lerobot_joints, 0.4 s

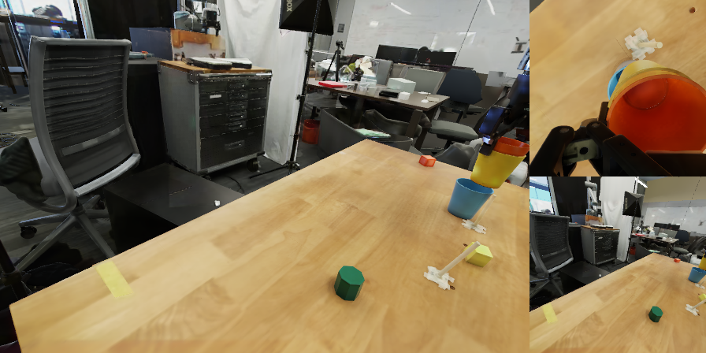R joints -17 9 -20 -124 5 133 -10, 446 -334 177, 1 1 -100, 52 86 1, 78. Camera 415 431 351, 62 -63 -47, -67 -74 10
{"j1.pos": -17.4, "j2.pos": 9.0, "j3.pos": -19.9, "j4.pos": -123.8, "j5.pos": 5.2, "j6.pos": 132.7, "j7.pos": -9.7, "grip.pos": 88}

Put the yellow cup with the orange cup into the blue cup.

{"j1.pos": -17.4, "j2.pos": 11.2, "j3.pos": -20.3, "j4.pos": -120.4, "j5.pos": 5.1, "j6.pos": 131.2, "j7.pos": -9.5, "grip.pos": 43}
